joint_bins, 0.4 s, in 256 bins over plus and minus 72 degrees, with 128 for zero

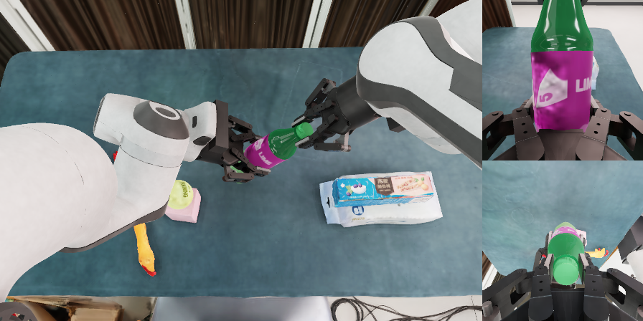R joints 39 -16 -31 -137 32 122 25, 445 -75 300, -5 57 -82, -98 -19 -7, 30. L joints 27 -1 -40 -145 -82 127 90, 438 -4 196, 8 -82 -56, -100 -9 0, 57. Camera 133 11 875, 39 4 -92, 7 -100 -1

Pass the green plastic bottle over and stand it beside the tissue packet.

128 128 128 128 128 128 128 1 128 129 128 129 129 128 128 254
